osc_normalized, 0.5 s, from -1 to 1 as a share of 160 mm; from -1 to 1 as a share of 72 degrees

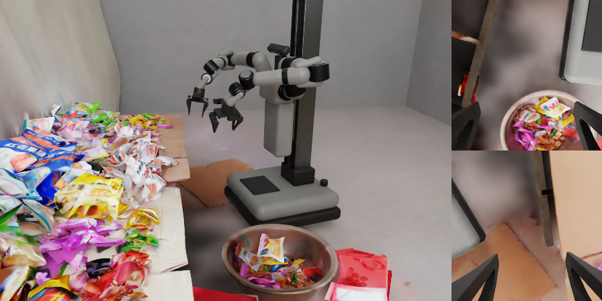R 380 -159 85, 23 15 -96, 91 -38 15, 65. L 348 191 103, 5 -31 -95, -99 -11 -2, 89. Camera 901 1768 613, -31 -88 -34, -94 33 0

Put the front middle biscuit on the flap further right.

[0.475, 0.146, -0.030, 0.212, -0.192, -0.396, -0.47, 0.370, 0.102, 0.187, -0.391, -0.084, 0.138, -0.98]
